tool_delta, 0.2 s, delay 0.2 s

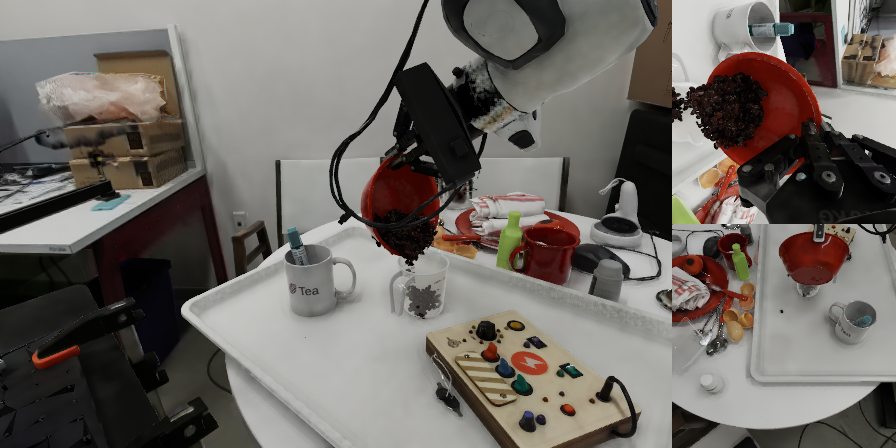R 79 149 595, -54 55 63, -38 -83 41, 4. Camera 396, -3 39 92, 100 7 0

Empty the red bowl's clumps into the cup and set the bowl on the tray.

R498496491490500500496
